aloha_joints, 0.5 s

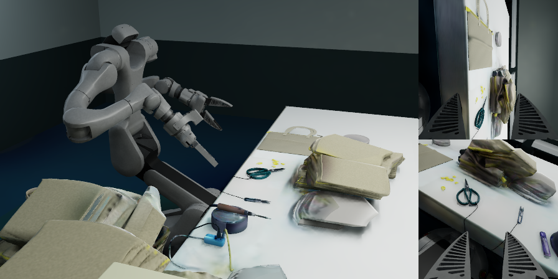R joints -83 -66 -12 -153 105 -57 -63, 436 -143 103, 66 19 -72, 46 -87 20, 74. L joints 154 -17 -14 -163 -98 21 25, 357 256 157, 92 -2 -39, 38 -1 92, 119. Camera 998 -1730 808, -32 88 -34, 94 34 0
[2.686, -0.296, -0.245, -2.846, -1.715, 0.372, 0.442, 0.99, -1.450, -1.150, -0.205, -2.666, 1.834, -1.000, -1.097, 0.62]

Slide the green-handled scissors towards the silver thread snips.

[2.686, -0.296, -0.245, -2.846, -1.715, 0.372, 0.442, 0.99, -0.752, -0.988, -0.776, -2.287, 2.029, -1.127, -1.077, 0.44]
